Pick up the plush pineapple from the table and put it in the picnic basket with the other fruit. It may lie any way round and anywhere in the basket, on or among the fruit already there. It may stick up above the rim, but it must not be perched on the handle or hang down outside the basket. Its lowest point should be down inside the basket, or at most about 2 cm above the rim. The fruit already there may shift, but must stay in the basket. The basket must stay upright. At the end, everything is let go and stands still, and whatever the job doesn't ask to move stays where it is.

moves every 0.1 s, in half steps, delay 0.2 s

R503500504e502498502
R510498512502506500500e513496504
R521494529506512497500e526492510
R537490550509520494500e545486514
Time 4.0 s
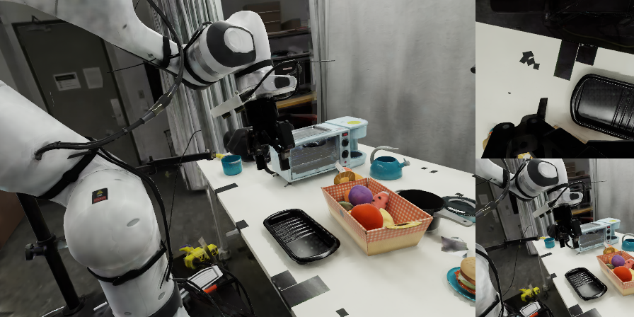C519 R508559384503596474449524582088e415462332

R553488572515528493500e567480523
R569488589517534493500e589478531
R582492605519542493500e607476542
R596496617521550494500e623480551
R608502627521556494500e635484563
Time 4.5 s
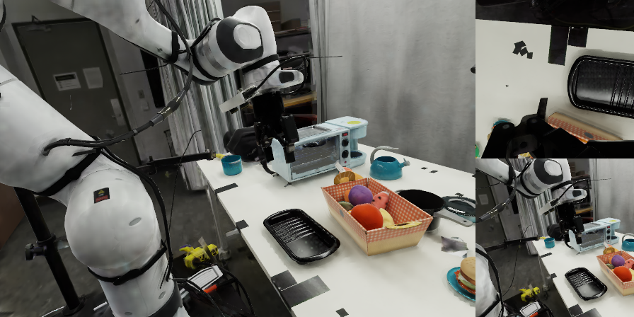C519 R515557393505598479461521590088e421460334

R619510633523562494500e643494574
R628520638523566494500e647504584
R637530640521570494500e649516593
R641542641521574494500e648528602
R645552641521576494500e643542609
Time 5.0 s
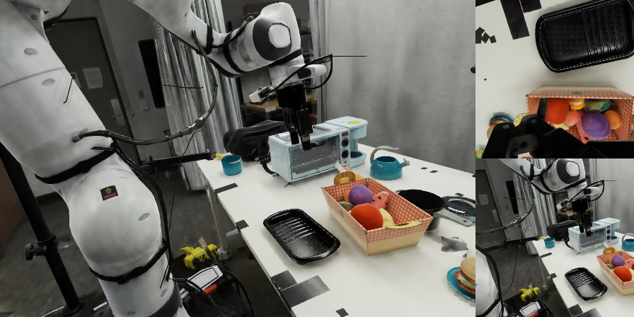C519 R536558416507599492499508600088e444459346

R645562639519578493500e636554612
R642570635519576491500e626566614
R637576630519574491500e616578615
R632580625516572489500e604586614
R624580616516570487500e591592610
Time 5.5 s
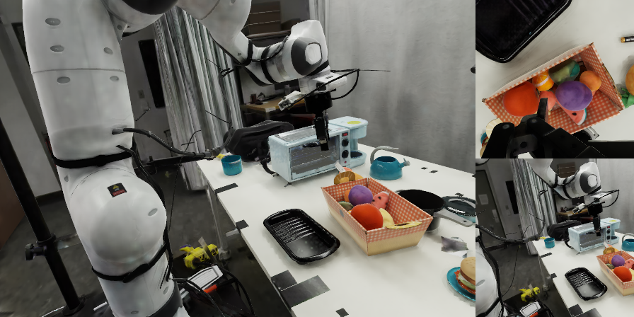C519 R560569438512599500544495589088e465466363

R615580612516564487500e577596604
R604578603516560485500e566596596
R590572596514554485500e554594586
R578566586514548487500e542590578
R568556575512540488500e534582565
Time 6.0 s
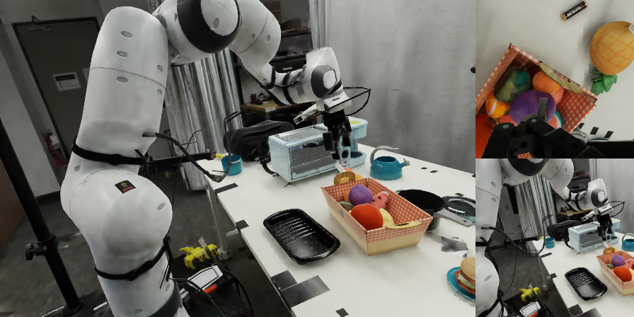C519 R578585456520598502574483565088e479481379

R558544563512532488500e524570555
R546532553510526490500e518558542
R533518539509518492500e512540530
R523506526505512495500e505526519
R517496517506508497500
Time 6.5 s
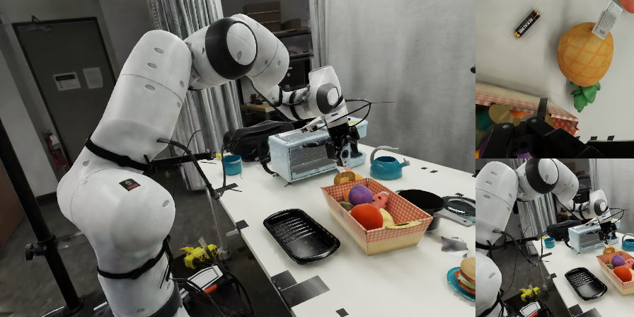C519 R586595465527596503583476549088e484492388

R512492512504506497500
R510492508504506499500
R508494509
R505494507
R503496506
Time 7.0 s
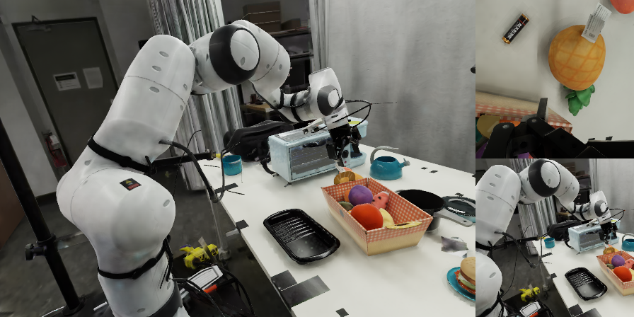C519 R588595467528596504584474547088e485494390

R501498504
hold
hold
hold
hold
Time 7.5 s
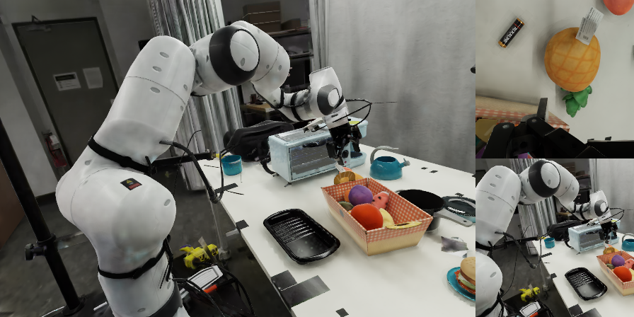C519 R588595468528596504585473546088e485495390

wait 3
R500516500500498500500
R502532500
R508560501500494500500
R515582505500490500500
R526594508502490498500
R532596510502490498500
R530576511504492497500
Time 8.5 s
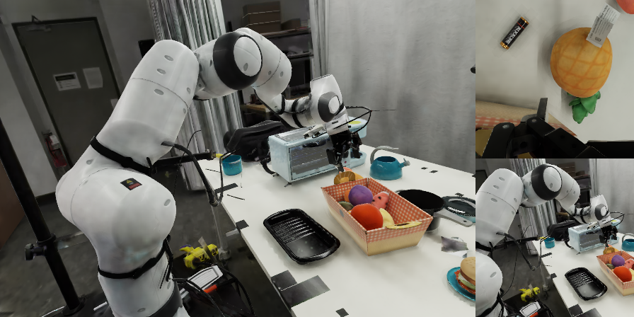C519 R588605467527596503585475547088e487499392

R531562513504492499500
R527548515506492499500
R525540516506492499500
R523536516506492499500
R519530515506492499500
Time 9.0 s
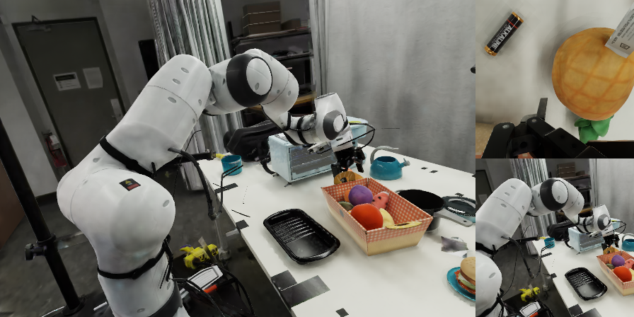C519 R592617467528596502585475547088e490508395

R515526514506492499500
R515522514504492499500
R512520512504492501500
R512520512504492501500
R512520510504492501500
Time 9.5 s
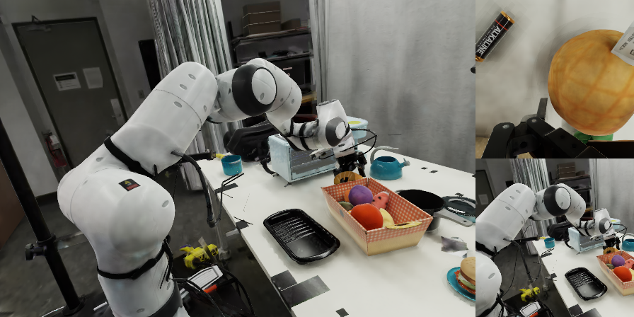C519 R594622468528596502584474547088e492513396

R510516508504494501500
R508512509504494501500
R505506507504494501500
R505502507504494501500
R505500505504494501500
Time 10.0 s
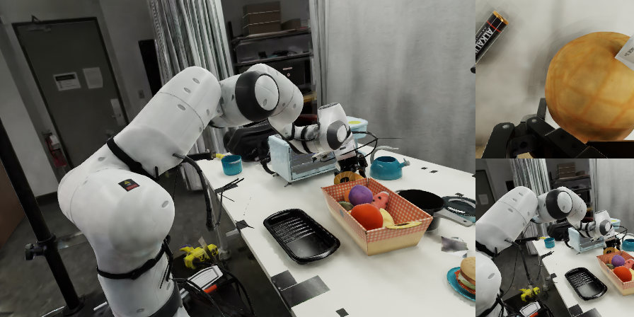C519 R595625468529596502584474548088e493515396

R503500506504494501500
R503502504504494501500
R503502504504496501500
hold
hold
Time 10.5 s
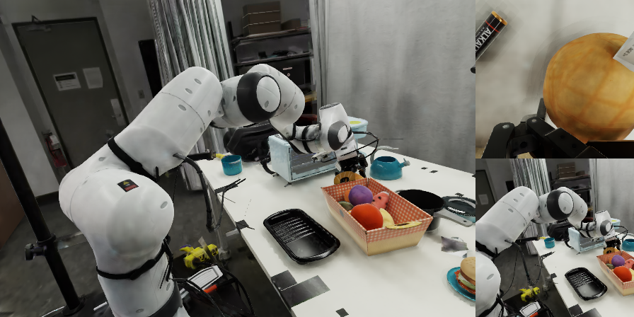C519 R595625468528596504583474549088e494516396

hold
hold
hold
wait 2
R498500500500500500460
R498500500500500500460
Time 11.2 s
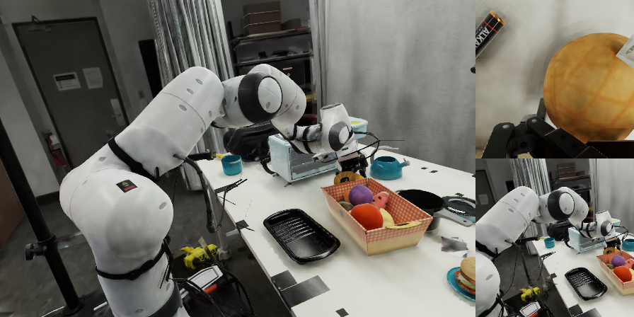C519 R595625469528596505583473549088e494516395

R500500500500500500460
R500500498500500498460
R500500498500500498460
R500500498500500498460
hold
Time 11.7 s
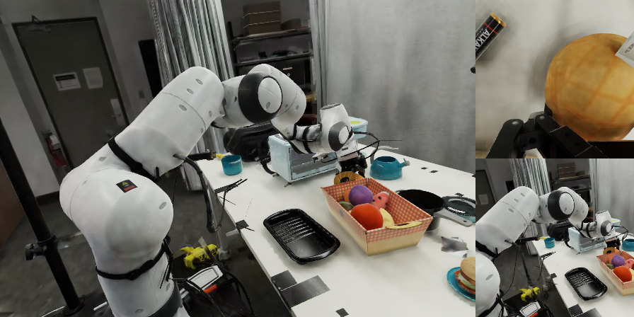C519 R595625469528596505583473549077e494516395

hold
hold
R499500496
R500482500
R500466502
R501432508498498502490
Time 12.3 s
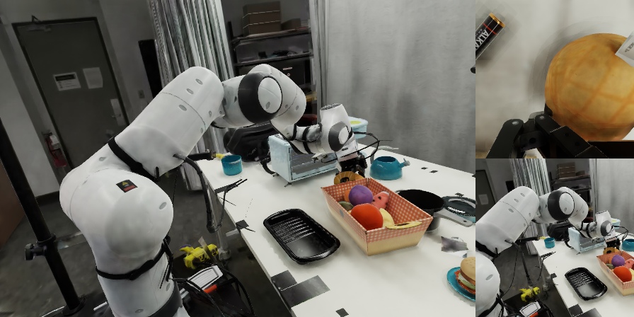C519 R595625469528596506583473549077e494515395

R502402510
R499370508497492507490
R497352505498488511490
R489344496498486513490
R486344488499484516490
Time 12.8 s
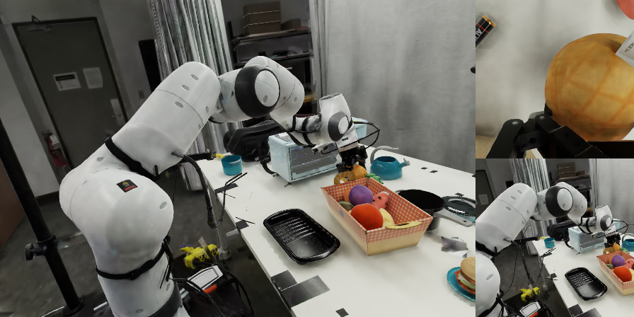C519 R597611472530595507581471552077e493510393

R481354471499482516490
R477360459499482518490
R472386448501486516490
R467408439500488514490
R465444451498492513490
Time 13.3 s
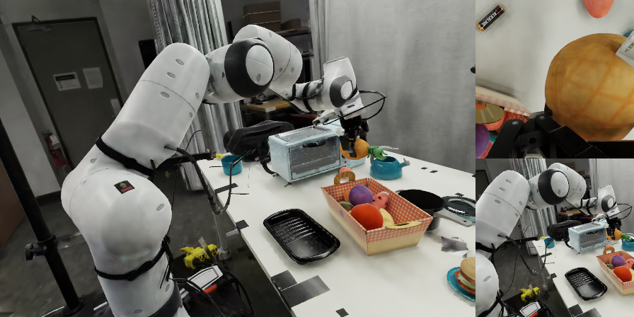C519 R598585469525596510576474559077e491499388

R465472466498494513490
R466488480498496511490
R471494487498498511490
R476494488499498508490
R480488489499498508490
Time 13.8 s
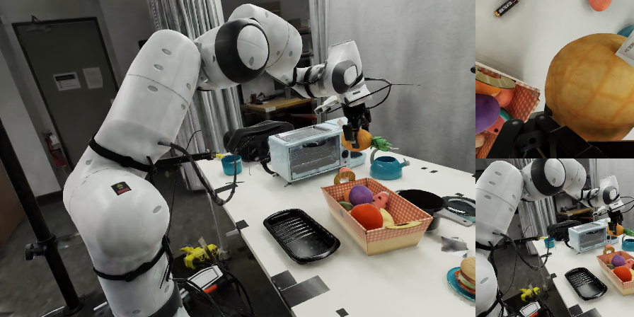C519 R596579464522597511575476561077e489492384

R482486489499498506490
R488488492
R493492495
hold
R500504500
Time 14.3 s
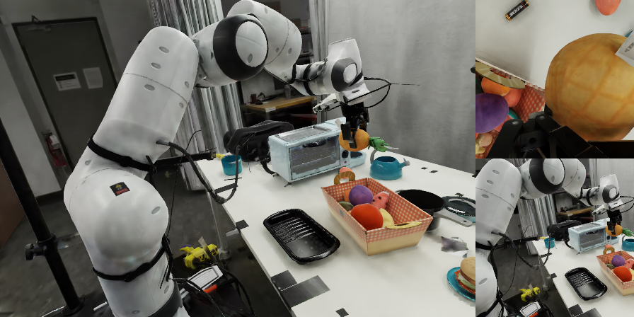C519 R594577463519598511575478562077e489491382

R502506502
R504504501
R505502503
R505502503
R505502503
